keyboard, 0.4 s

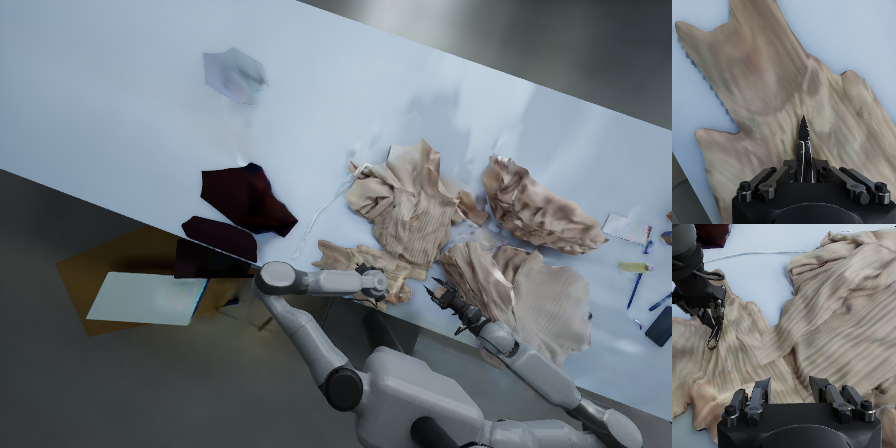R 356 1224 -137, -48 73 48, 70 -1 71, 45. L 112 1361 -105, -7 99 9, 77 0 63, 18. Camera 1385, -1 100 8, 100 1 0

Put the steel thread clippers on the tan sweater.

R> x1 L> z19
